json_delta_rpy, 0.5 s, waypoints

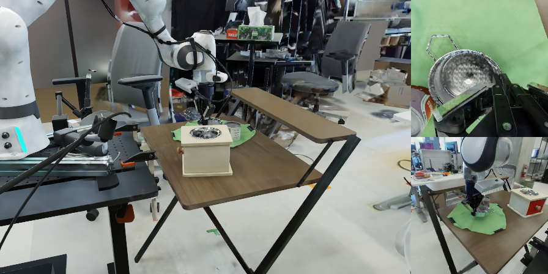R 627 179 35, 0 -1 -100, -15 99 -1, 7. Camera 213 -1038 486, 30 88 -37, 95 -32 0

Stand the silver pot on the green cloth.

{"arm": {"position": {"x": 5.9, "y": 0.2, "z": -3.2}, "rotation": {"roll": 0.5, "pitch": 0.2, "yaw": -0.8}, "grip": 0.00}}
